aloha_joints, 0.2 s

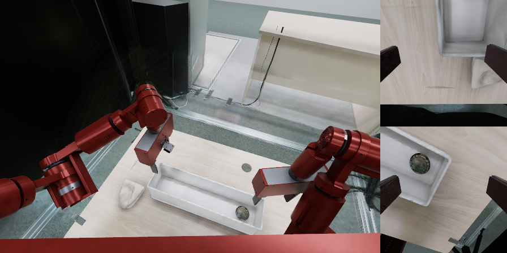R joints 124 -112 -87 -120 -41 148 -30, 303 -247 171, 2 0 -100, 7 -100 0, 93. L joints -134 -105 149 -79 -32 112 43, 462 103 146, 0 0 -100, -93 37 0, 94. Torso joints 589. Base. Camera 111 3 727, 66 -1 -75, -1 -100 0
[-2.337, -1.838, 2.600, -1.376, -0.562, 1.955, 0.752, 1.00, 2.167, -1.963, -1.524, -2.102, -0.716, 2.589, -0.527, 0.99, 0.589, 0.000, 0.000, 0.000]

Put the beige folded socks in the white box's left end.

[-2.337, -1.838, 2.600, -1.376, -0.562, 1.955, 0.752, 1.00, 2.167, -1.970, -1.519, -2.103, -0.736, 2.589, -0.544, 1.00, 0.589, 0.000, 0.000, 0.000]
